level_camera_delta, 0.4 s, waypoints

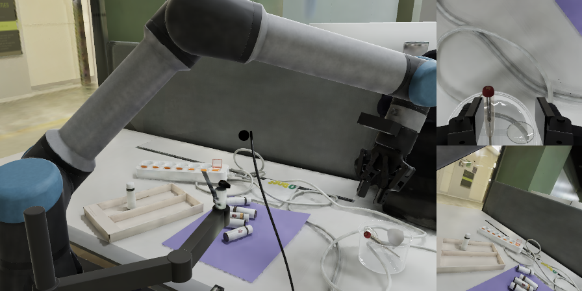R 334 398 825, -36 91 -20, -41 4 91, 42. Camera 566, 0 33 94, 100 0 0

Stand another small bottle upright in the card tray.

R361417603505546483499
